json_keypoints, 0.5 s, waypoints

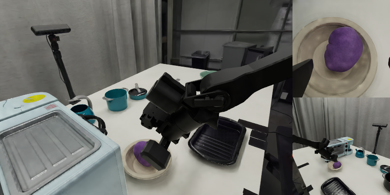R 529 123 105, 61 -11 -79, 7 -98 19, 86. Camera 346 425 430, 50 -73 -46, -84 -55 -5
{"arm": {"points": [455.8, 136.3, 199.1, 524.9, 175.4, 94.7, 532.8, 71.6, 114.9]}}

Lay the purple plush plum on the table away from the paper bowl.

{"arm": {"points": [496.8, 137.4, 142.8, 566.3, 173.8, 37.7, 572.3, 70.2, 59.2]}}
